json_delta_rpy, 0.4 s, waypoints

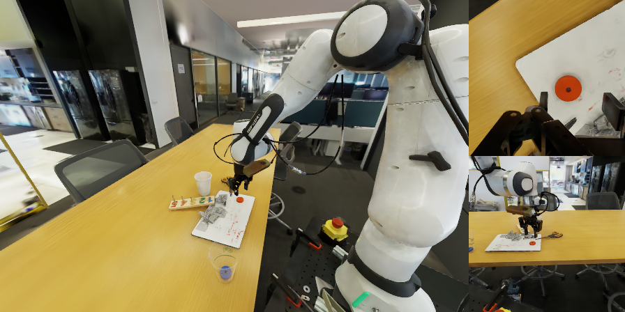R 505 -59 71, -1 0 -100, 11 99 0, 58. Camera 106 448 565, 60 -68 -43, -75 -66 0

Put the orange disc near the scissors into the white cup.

{"arm": {"position": {"x": 6.8, "y": -2.3, "z": -17.8}, "rotation": {"roll": -0.2, "pitch": -0.3, "yaw": -0.3}, "grip": 0.70}}
